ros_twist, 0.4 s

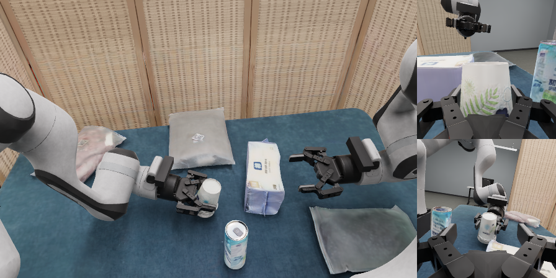R 423 -217 178, -1 100 0, 99 1 16, 85. L 436 -1 87, -26 -96 -14, -96 26 -1, 62. Camera -90 30 771, 75 -3 -66, -7 -100 -3

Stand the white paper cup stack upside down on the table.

right_twist: {linear: {x: 0.000, y: 0.000, z: 0.000}, angular: {x: 0.00, y: 0.00, z: 0.00}}
right_gripper: {position: 0.085}
left_twist: {linear: {x: 0.000, y: 0.000, z: -0.004}, angular: {x: 0.00, y: 0.00, z: 0.00}}
left_gripper: {position: 0.062}
